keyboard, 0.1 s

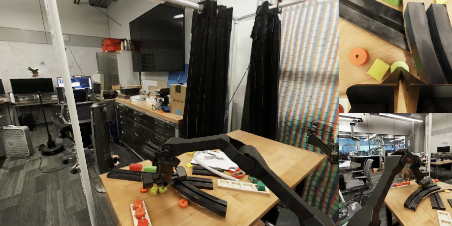R -33 494 633, -12 91 39, 95 0 30, 0. Camera 519, 0 24 97, 100 1 0

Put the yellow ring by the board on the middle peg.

> s4
